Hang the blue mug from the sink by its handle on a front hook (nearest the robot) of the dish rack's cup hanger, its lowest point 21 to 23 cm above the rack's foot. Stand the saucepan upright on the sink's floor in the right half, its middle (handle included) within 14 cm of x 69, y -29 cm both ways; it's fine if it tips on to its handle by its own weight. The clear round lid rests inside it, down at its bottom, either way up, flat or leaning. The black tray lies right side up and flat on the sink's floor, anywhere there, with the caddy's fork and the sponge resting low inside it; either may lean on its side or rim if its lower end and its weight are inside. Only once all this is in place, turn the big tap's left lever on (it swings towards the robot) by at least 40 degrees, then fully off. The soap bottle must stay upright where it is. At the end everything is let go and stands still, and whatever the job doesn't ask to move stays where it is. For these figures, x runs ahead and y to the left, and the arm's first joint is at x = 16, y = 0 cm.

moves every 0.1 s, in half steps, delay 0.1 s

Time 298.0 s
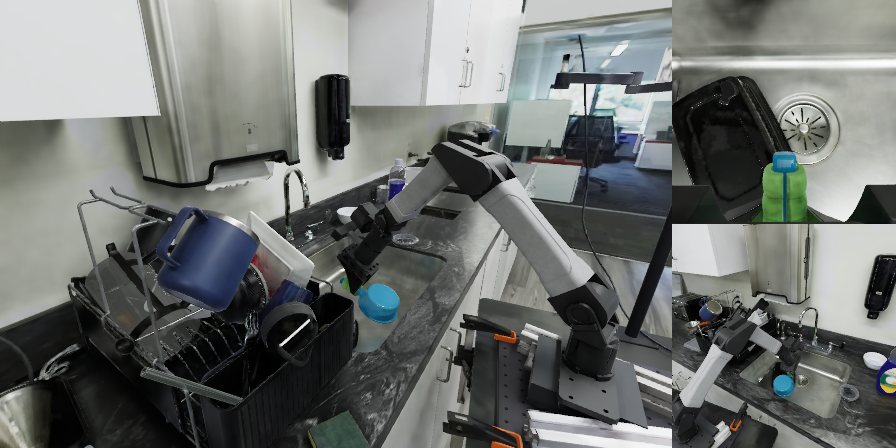C520 R515626448445578530555507583033

R572430614528498531500
R574430608528496529500
R573430588525496527500
R570430574525496525500
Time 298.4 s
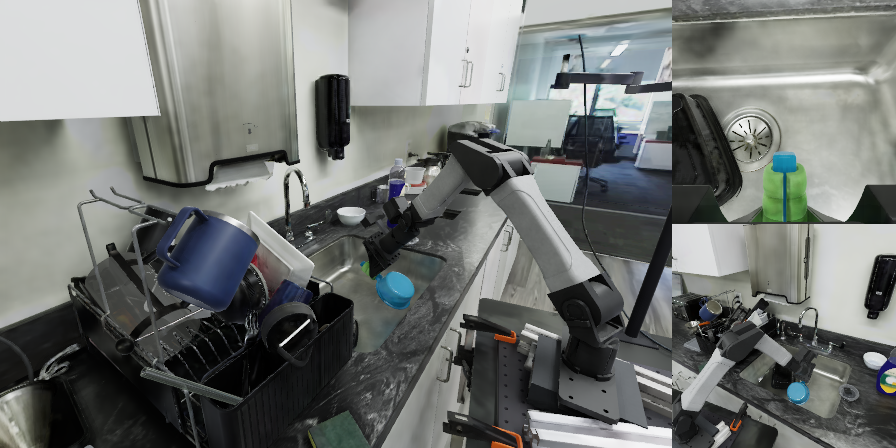C520 R529624465438567540558506581033

R566434543521494519500
R563432525519492517500
R558428503517492513500
R558426491516492509500
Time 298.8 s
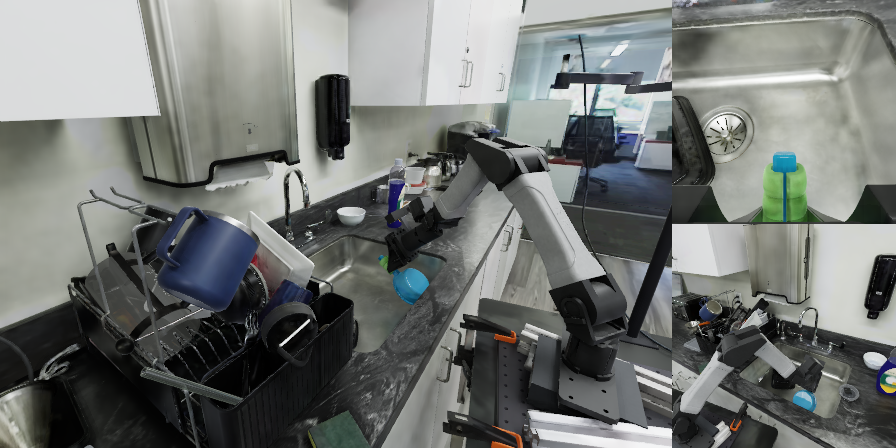C520 R543623469434561543559507580033

R555426485516492507500
R557432483516494505500
R569450480512498501500
R573466478508502498500
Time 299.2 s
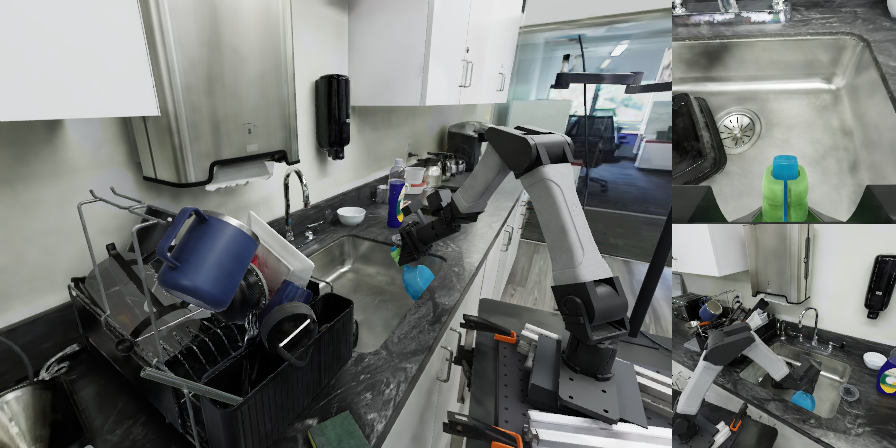C520 R549614464428554543555506583033

R575480478504504496500
R571484478502504496500
R561472485506502496500
R552458489508500498500
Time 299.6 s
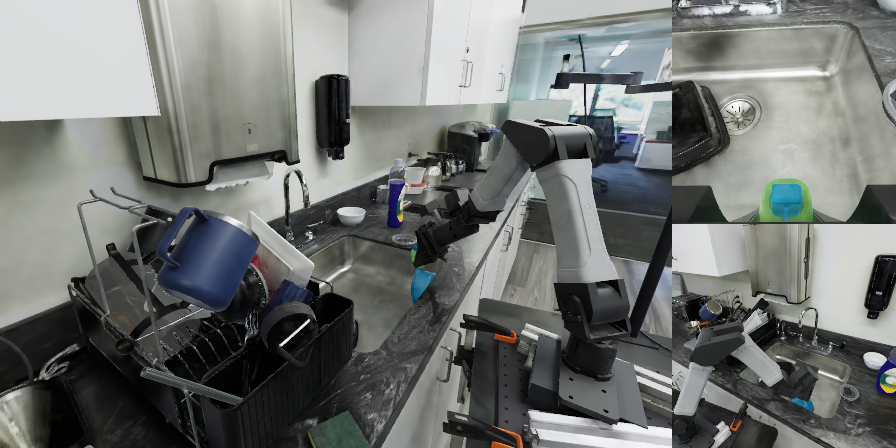C520 R559613458429556543556507582033

R552456491510500497500
R556462489508502498500
R554468491506502498500
R552474493506504496500
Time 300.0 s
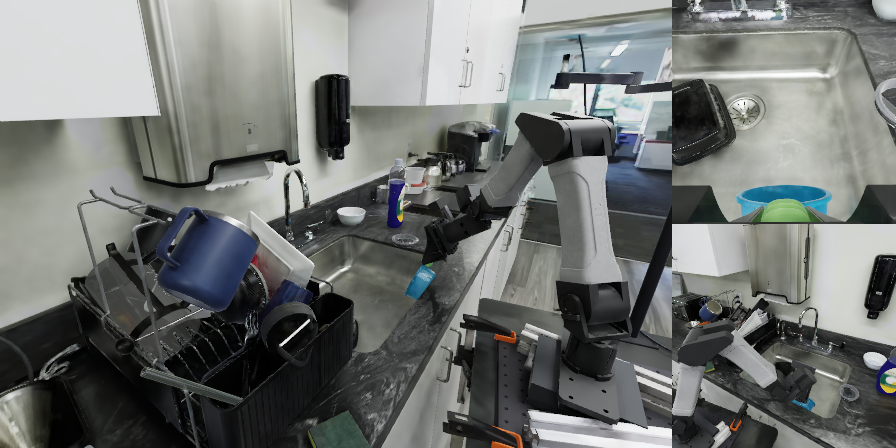C520 R563608454427554543554506584033

R542482500506504496500
R534488504504506496500
R528490509504506494500
R526490509504506494500
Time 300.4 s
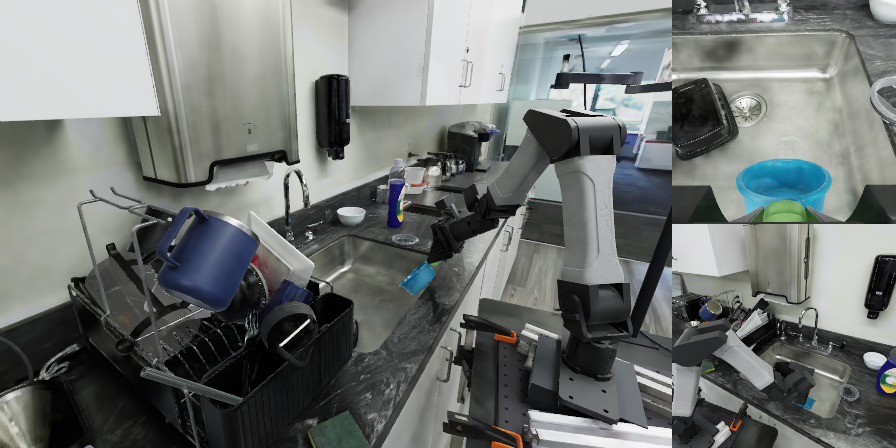C520 R565607453427553543553506584033

R526490509504506494500
R526490509504506494500
R523490511504506496500
R519492511506504496500
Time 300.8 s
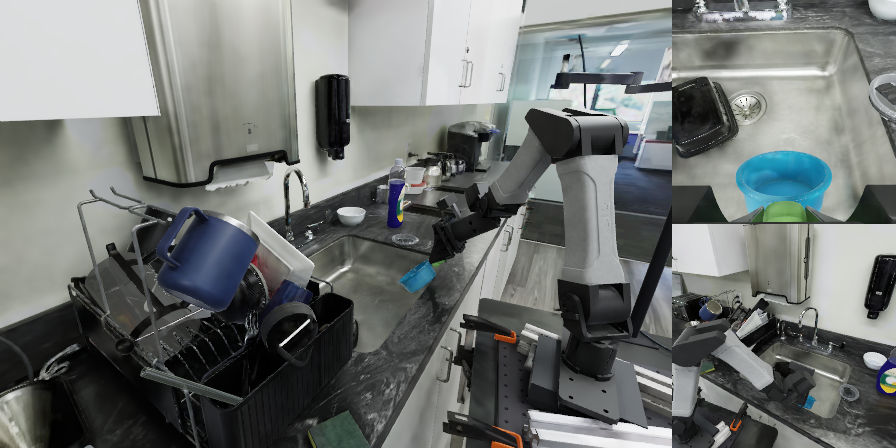C520 R567607452427554543554507584033

R513492511506504496500
R509492512506502496500
R505492510
R500494508
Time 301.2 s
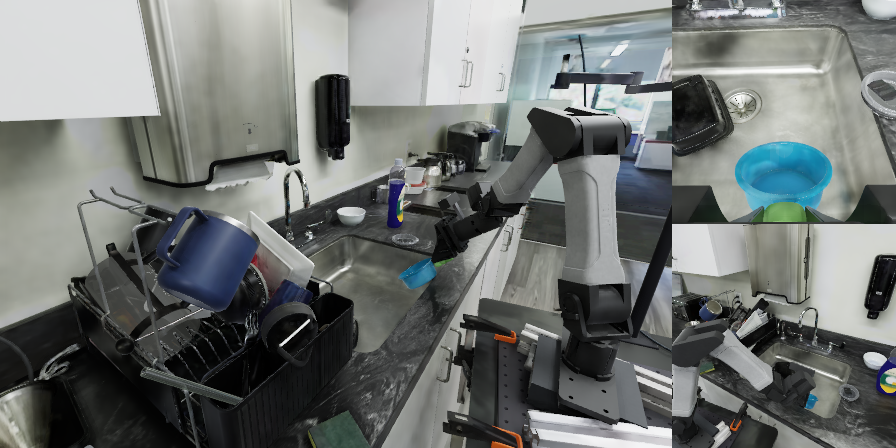C520 R569607453429555544555505583033

R498494506
R498494504
R498494504
R496494504
R496494504
R498496504
R498496504
R496496504
R498496504
R498496504
R483494515
R467492524
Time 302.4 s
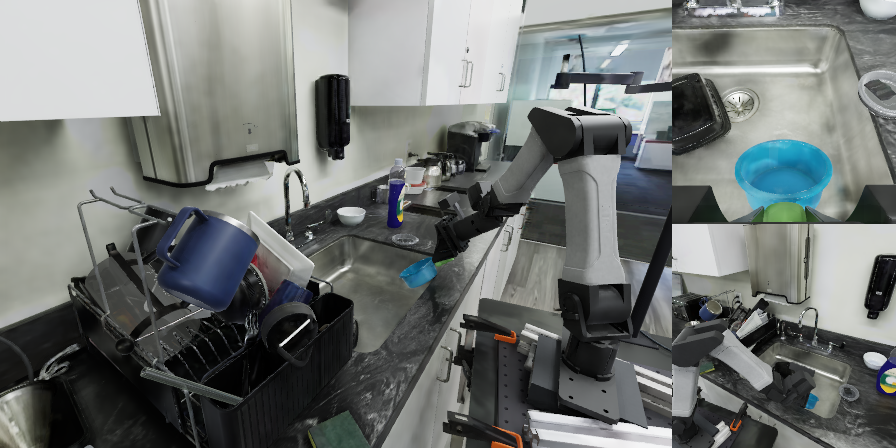C520 R569607453430555545556504583033

R434496547500502502500
R403506561498500506500
R383532562492502508500
R387554556486508509500
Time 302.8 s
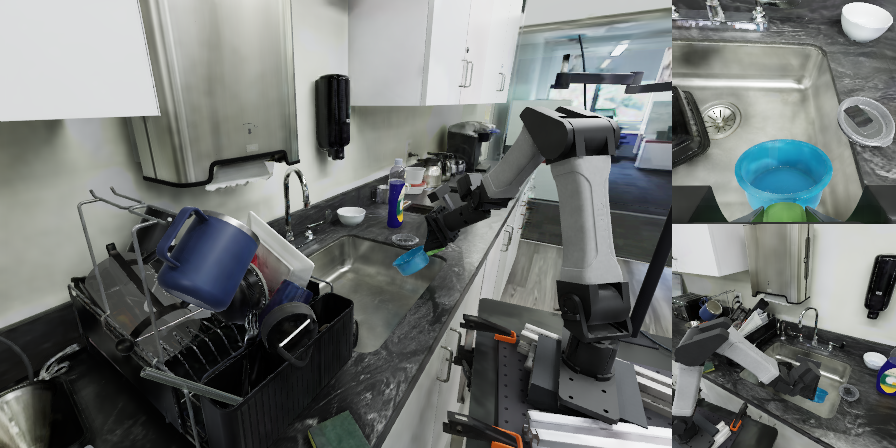C520 R563603465432553551558496581033

R399568557484514509500
R405572559486516509500
R407572559489518511500
R407572557489518511500
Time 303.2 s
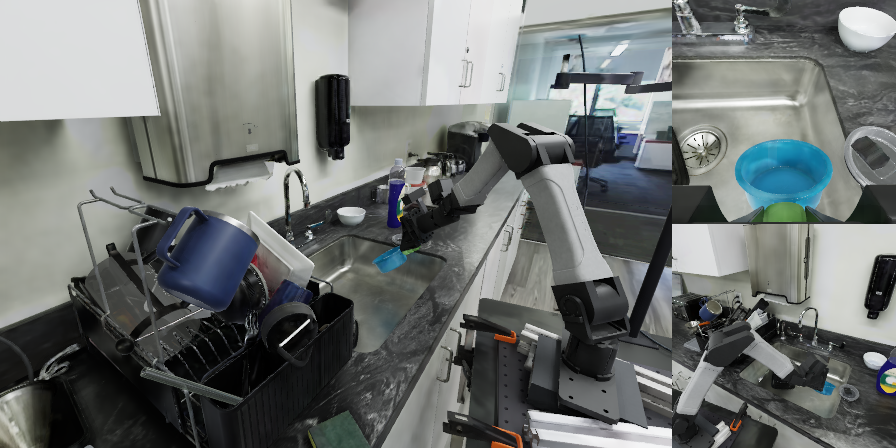C520 R550609478435551556564496577033

R409576551488516509500
R412578547488514509500
R422582534490510509500
R429584522490508509500
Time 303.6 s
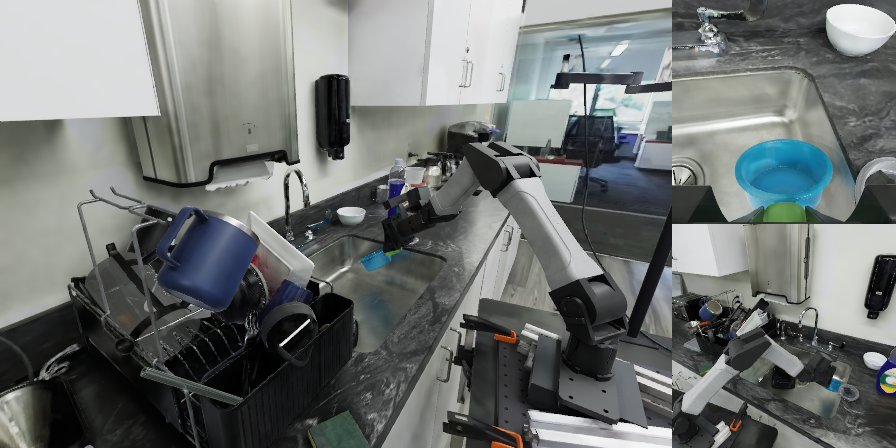C520 R539616490440550562571497571033

R444588503488502507500
R453588488488498507500
R468582472488496505500
R480578461490496505500
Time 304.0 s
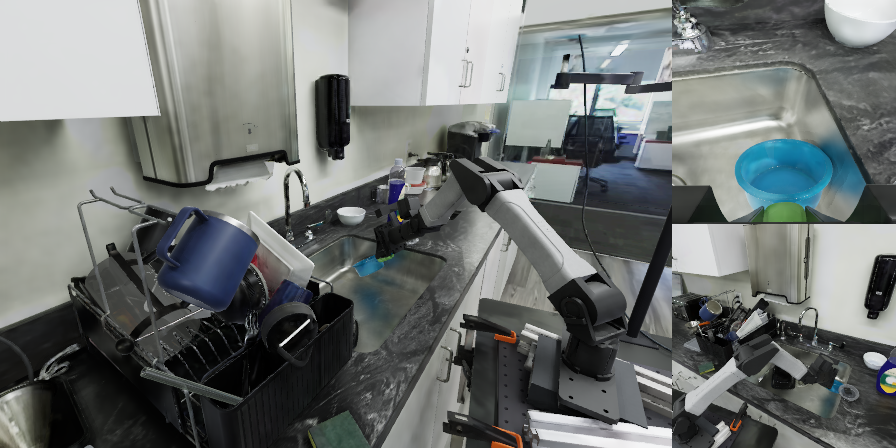C520 R535625495441549565573498568033

R492578452490496505500
R501590442486496503500
R507602434482494501500
R506606432482494501500
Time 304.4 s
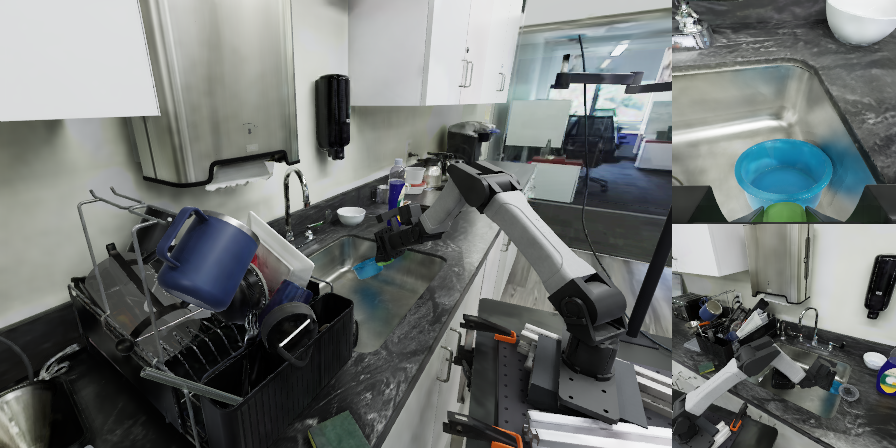C520 R535628494441545566574497568033

R507602436482494501500
R507600440480494499500
R499586446480494499500
R497582448480494499500
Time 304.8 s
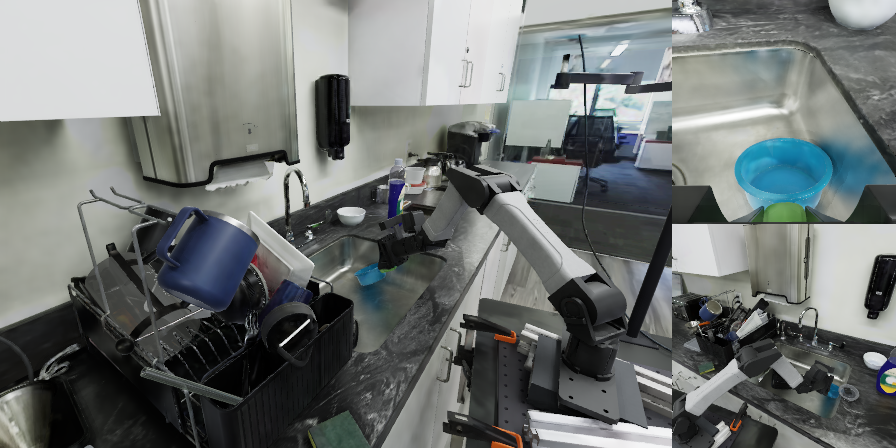C520 R537632491441545567574497567033

R497582448480494499500
R497582448480494499500
R497582448480494499500
R497582448480494499500
R495576450480494499500
R494562456484494501500
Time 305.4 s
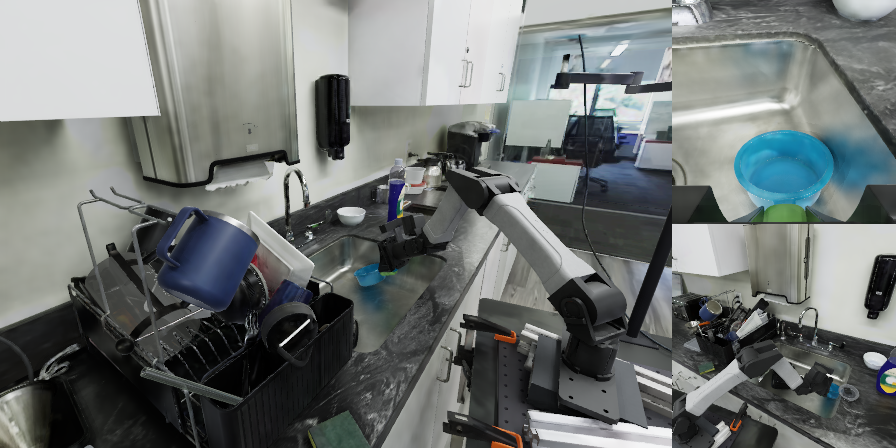C520 R538636489441547566574498568033

R490532470490494503500
R490498493
R488480507
R491478511
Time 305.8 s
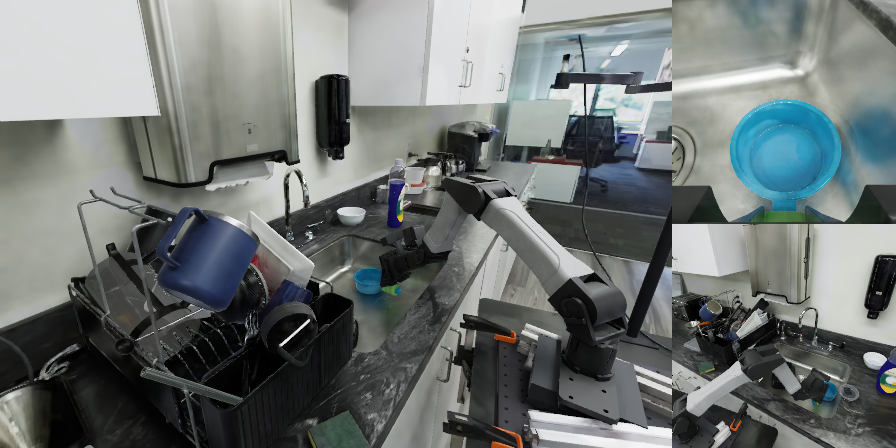C520 R538644483440552561572503569033

R495478512
R495478512
R495480512
R497480512
R497480512
R497480512
R497482512
R497482512504500500519
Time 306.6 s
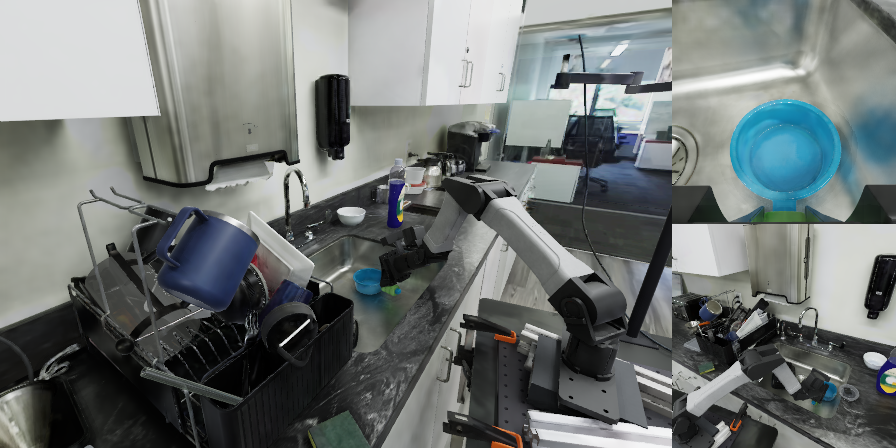C520 R538644483440552560572504569033

R497482512504500500519
R497482512504500500512
R497484510
R498486506
